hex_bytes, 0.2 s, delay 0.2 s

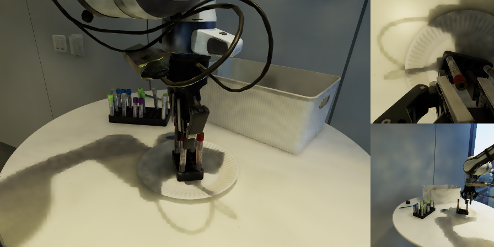R 6 245 435, 0 100 -1, -39 1 92, 30. Camera 346, 1 44 90, 100 -3 0

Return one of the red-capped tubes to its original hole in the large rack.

81B7FF77380C80E801A70
